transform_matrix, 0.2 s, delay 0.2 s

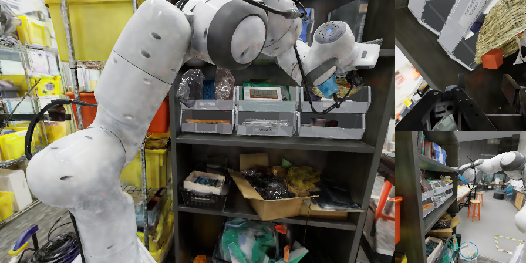R 847 -237 273, 93 -3 -38, 29 70 65, 49. Camera -98 -392 277, 66 71 -26, 73 -68 0
matrix: -0.242 0.289 0.926 0.847 0.712 0.701 -0.033 -0.237 -0.659 0.652 -0.376 0.273; gripper: 0.049

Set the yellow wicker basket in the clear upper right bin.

matrix: -0.309 0.312 0.898 0.820 0.700 0.714 -0.007 -0.240 -0.644 0.627 -0.439 0.273
